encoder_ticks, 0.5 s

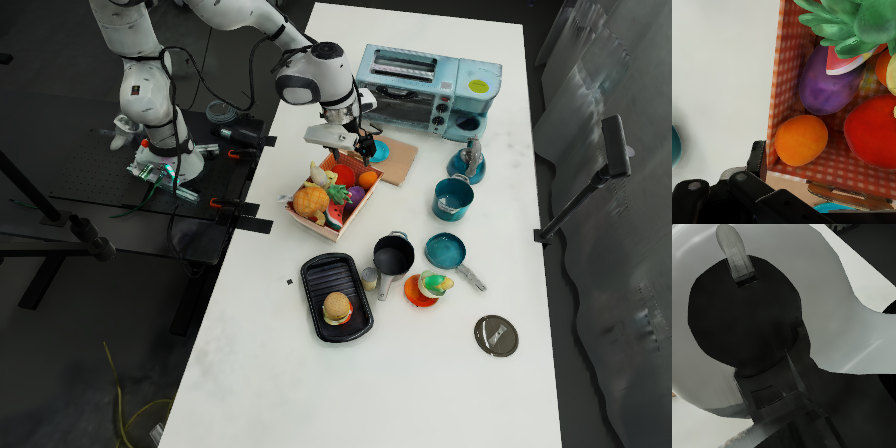R joints 15 2 -18 -136 -3 151 -75, 553 -41 186, 21 -6 -98, -94 28 -22, 88. Camera 623 -842 1112, -8 54 -84, 99 15 1
2215,2070,1839,497,2016,3771,1200,88

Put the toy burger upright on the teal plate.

2149,2121,1802,588,2106,3689,1055,88
